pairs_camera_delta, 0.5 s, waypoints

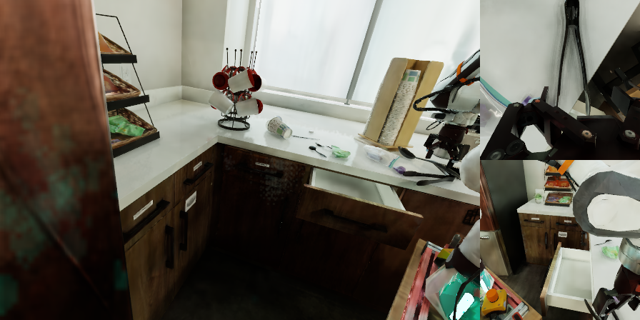R 799 14 930, -9 91 41, 14 42 -90, 88. Camera 389, 12 -90 -42

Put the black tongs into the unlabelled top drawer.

position x=+29 y=+8 z=+15 rotation rx=+0.9 ry=-3.0 rz=+0.5 grip=-1
